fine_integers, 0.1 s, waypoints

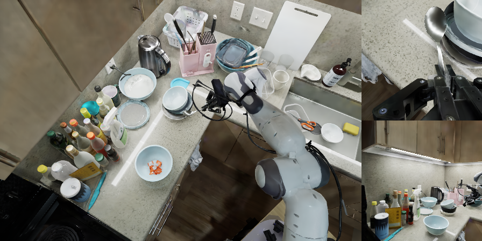R 713 -281 281, 37 56 -74, 89 -43 12, 9. Camera 317 216 1331, 36 -30 -89, -64 -77 0
71280,-28094,28096,-22522,-14820,-9461,946

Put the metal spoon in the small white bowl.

62951,-32822,29535,-24704,-12110,-8704,24
